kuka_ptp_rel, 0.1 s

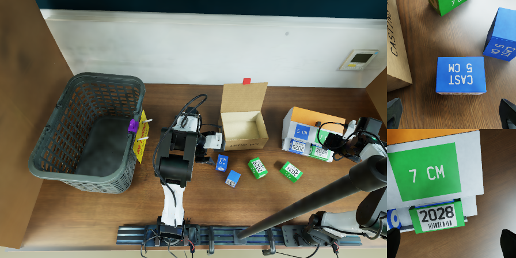R joints -26 81 53 -33 0 2, 313 -400 139, 45 -21 -87, -43 -90 0, 89. L joints -9 110 69 -50 42 97, 309 89 77, -12 -67 -73, -97 22 -4, 87. Camera -119 211 940, 54 -3 -84, 0 -100 4

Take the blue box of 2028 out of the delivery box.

R: GRIP(88.9)
L: PTP_REL {A1 -0.02, A2 0.01, A3 0.17, A4 -0.14, A5 -0.15, A6 0.09}
L: GRIP(87.9)
